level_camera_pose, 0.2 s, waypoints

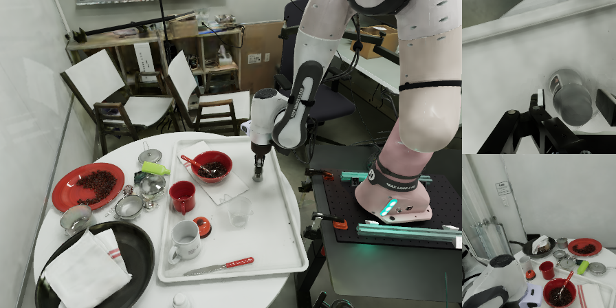R 109 728 716, 0 100 0, -16 0 -99, 56. Camera 778, 0 67 75, 100 0 0
R527682429500600500484500401056

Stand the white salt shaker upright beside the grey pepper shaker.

R526663426500600500484500401056
